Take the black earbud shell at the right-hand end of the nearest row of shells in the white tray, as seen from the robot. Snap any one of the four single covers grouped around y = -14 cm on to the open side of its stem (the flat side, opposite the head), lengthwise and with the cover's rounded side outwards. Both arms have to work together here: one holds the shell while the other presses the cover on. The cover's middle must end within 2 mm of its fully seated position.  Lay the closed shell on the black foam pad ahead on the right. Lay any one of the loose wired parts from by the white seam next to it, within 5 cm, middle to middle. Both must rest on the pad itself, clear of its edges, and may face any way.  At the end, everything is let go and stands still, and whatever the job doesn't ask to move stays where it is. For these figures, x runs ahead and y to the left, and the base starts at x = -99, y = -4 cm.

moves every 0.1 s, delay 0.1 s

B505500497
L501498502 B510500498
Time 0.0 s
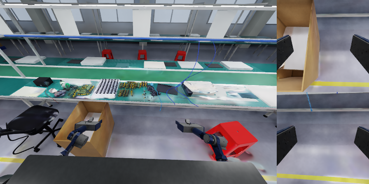C541 R595688362499568573600505497087e597637233 L405690366501569572600502497086e396637238 E500541

L501498502 B515501500
L501499501 B518501500
B519501500
B519501500
B519502500
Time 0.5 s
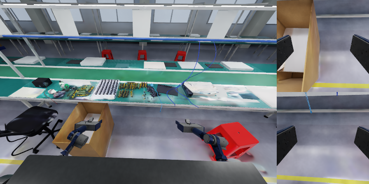C541 R599691363499568573600505497087e601640234 L409694367501569572600502497086e401640239 E500541

B519502500
B519502500
B518502500
B518502500
B518502500
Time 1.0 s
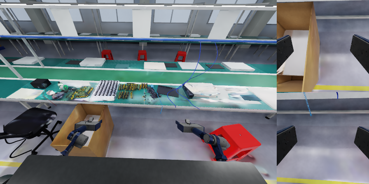C541 R597687363499568573600505497087e599636234 L407689368501569572600502497086e399635240 E500541

B519502500
B519502500
B519502500
B519502500
B519502500
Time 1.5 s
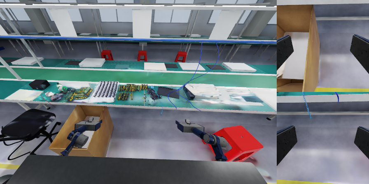C541 R597688365499568573600505497087e599637236 L407690369501569572600502497086e399637241 E500541

B519502500
B519502500
B519502500
B518501500
B518501500
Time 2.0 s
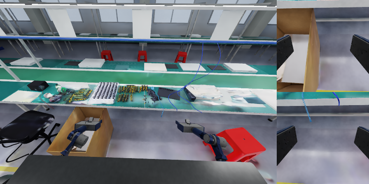C541 R596685365499568573600505497087e598634236 L406687370501569572600502496086e398634242 E500541

B518502500
B519502500
B519502500
B519502500
B519502499
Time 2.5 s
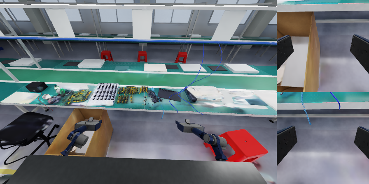C541 R597688368499568573600505497087e600637239 L407690372501569572600502497086e399636243 E500541

B519502500
B519502500
B519502500
B519502500
B519502500
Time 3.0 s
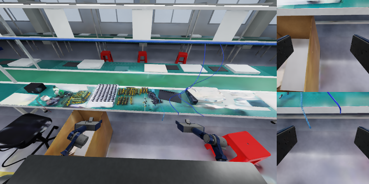C542 R598692361499568573600505496087e599641232 L408694366501569572600502496086e399641238 E500541

B519502500
B518502500
B518502500
B518502500
B519502500
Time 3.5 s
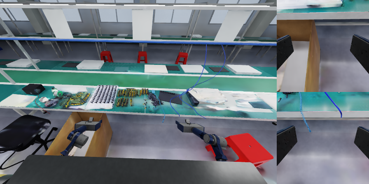C541 R595687364499568573600505497087e597636235 L404690368501569572600502497086e397636240 E500541

B519502500
B519502500
B519501500
B519501500
B519502500
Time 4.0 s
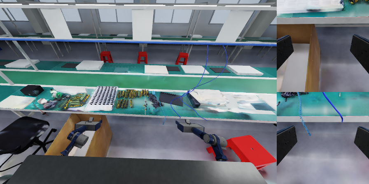C541 R597688365498568573600505498087e600637236 L407690367500569572600502498086e400637239 E500541

B519502500
B519502500
B519502500
B518502500
B518502500
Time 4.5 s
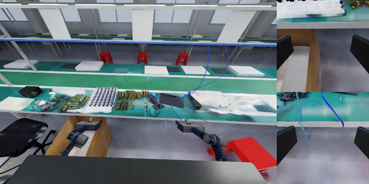C541 R599689363499568573600505497087e601637234 L408691367501569572600502497086e400637239 E500541

B518502500
B519502500
B519502500
B519502500
B519502500
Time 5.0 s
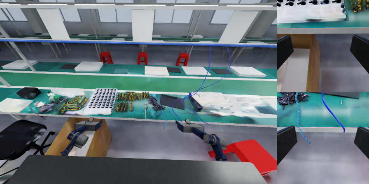C542 R602688362498568573600505498087e605637233 L412690365500569572600502497086e404637237 E500541

B519502500
B519502500
B519502500
B519502500
B519502500
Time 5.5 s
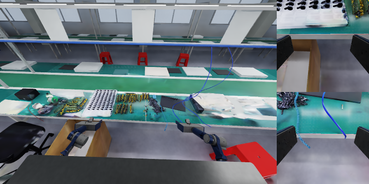C542 R601691362499568573600505498087e604640233 L411693365501569572600502497086e403639237 E500541

B518501500
B518501500
B518502500
B519502500
B519502500
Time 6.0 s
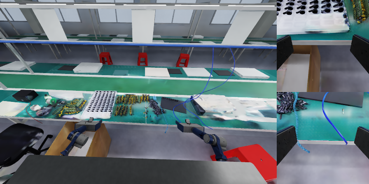C541 R595687364500568573600505496087e596636235 L405690370502569572600502496086e395636242 E500541

B519502500
B519502500
B519502500
B519502500
B519502500
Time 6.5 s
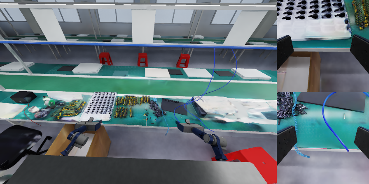C541 R598689363498568573600505498087e601638234 L408691366500569572600502497086e400638238 E500541

B519502500
B519502500
B518502500
B518502500
B518502500
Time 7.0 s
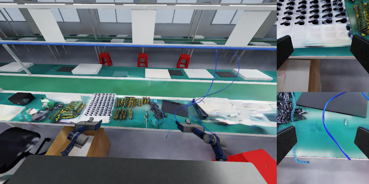C541 R598691364499568573600505497087e600640235 L408693368501569572600502497086e399640240 E500541

B519502499
B519502500
B519502500
B519502500
B519501500
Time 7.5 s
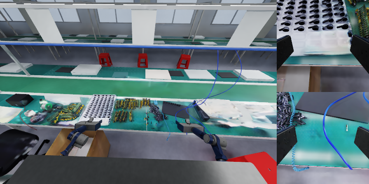C541 R595691365499568573600505497087e597640236 L405693370501569572600502496086e397640242 E500541

B519501500
B519502500
B519502500
B519502500
B519502500
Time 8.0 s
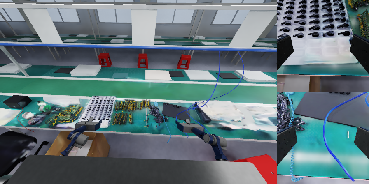C541 R597693361499568573600505497087e599642231 L407695365501569572600502497086e399642237 E500541

B518502500
B518502500
B518502500
B519502500
B519502500
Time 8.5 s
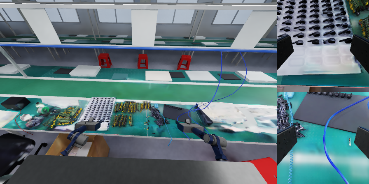C542 R598690364499568573600505498087e601639235 L408692368501569572600502497086e400639239 E500541

B519502500
B519502500
B519502500
B519502500
B519502500
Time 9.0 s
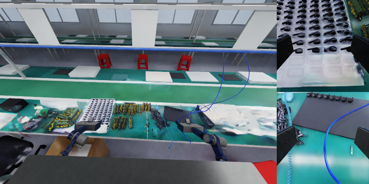C541 R598690365499568573600505497087e600639236 L408692369501569572600502497086e399639241 E500541

B519502500
B518502500
B518502500
B518501500
B519501500
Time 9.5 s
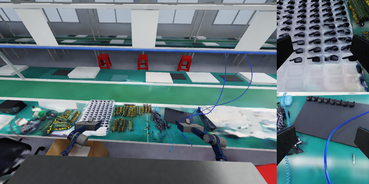C541 R595689364499568573600505496087e596638235 L405691369501569572600502496086e395638241 E500541

B519502500
B519502500
B519502500
B519502500
B519502500
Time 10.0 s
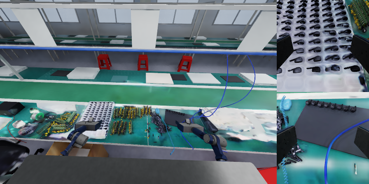C541 R596690364499568573600505497087e598639235 L406692368501569572600502497086e398639240 E500541

B519502500
B519502500
B519502500
B514501500
B509501500
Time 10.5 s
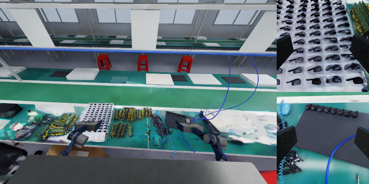C542 R600691361499568573600505497087e601640232 L409693366501569572600502497086e401640237 E500541

hold
hold
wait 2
R496501498498500500495 L501501498496499500490
R492501496497499500495 L503501497492499499490
R485501492493499499484 L507502494483498499471
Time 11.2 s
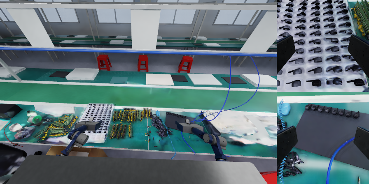C542 R598691360499570572600505497085e600640232 L410694364500572569600502497079e402639240 E500541

R479502488490499498485 L510502491476497499474
R475501487489498499480 L511500493474497498463
R474502485488498499483 L511500492472496498469
R474501486488498498479 L512499494474494498466
R473501486488498499483 L512499494477493497474
